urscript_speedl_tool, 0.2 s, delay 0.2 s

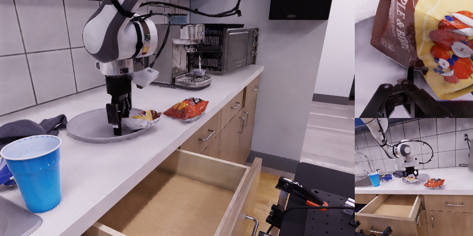R -168 306 700, -1 100 0, -14 -1 -99, 68. Camera 317, 0 36 93, 100 0 0

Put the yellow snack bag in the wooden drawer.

speedl(in_tool([0.024, 0.011, 0.000, 0.01, 0.00, -0.08]), a=5)
rq_move(56)
